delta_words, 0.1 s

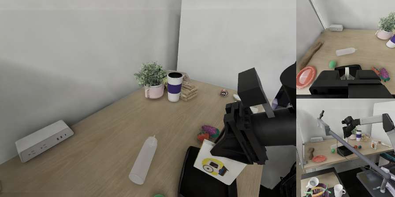R 147 268 191, -70 59 40, 52 3 86, 11. Camera 450, -2 53 85, 100 4 0

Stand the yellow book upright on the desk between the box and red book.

R right 31 up 25 away 25 tipaway 1 cw 1 tipleft 3 close 11
